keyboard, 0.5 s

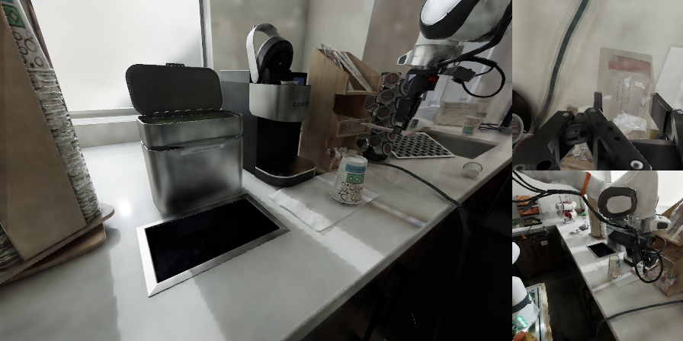R 437 137 617, -6 100 6, -72 0 -69, 50. Camera 313, 1 42 91, 100 -3 0

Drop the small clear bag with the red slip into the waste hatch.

> a57 r4 s43 q9 x40
